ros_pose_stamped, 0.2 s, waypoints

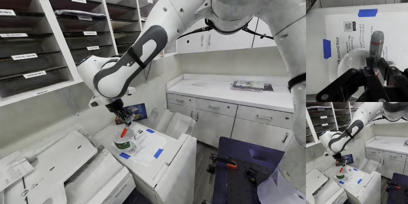R 621 -17 156, -7 -26 -96, -98 22 1, 20. Camera 225 320 510, 48 -75 -45, -87 -48 -13
pose: {position: {x: 0.6213, y: -0.0172, z: 0.1564}, orientation: {x: 0.620, y: -0.773, z: 0.082, w: 0.111}}
gripper: {position: 0.0198}

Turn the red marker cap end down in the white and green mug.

pose: {position: {x: 0.6378, y: -0.0152, z: 0.1220}, orientation: {x: 0.597, y: -0.779, z: 0.116, w: 0.154}}
gripper: {position: 0.0002}
